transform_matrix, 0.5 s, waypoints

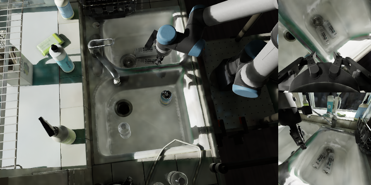R 408 -104 254, -6 -16 -99, -61 -78 17, 65. Camera 596 414 1309, -4 -30 -95, -99 13 0
matrix: 0.793 -0.606 -0.064 0.408 -0.607 -0.778 -0.160 -0.104 0.047 0.165 -0.985 0.254; gripper: 0.065

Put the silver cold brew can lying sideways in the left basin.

matrix: 0.991 -0.019 -0.133 0.433 -0.021 -1.000 -0.015 -0.250 -0.132 0.017 -0.991 0.122; gripper: 0.070
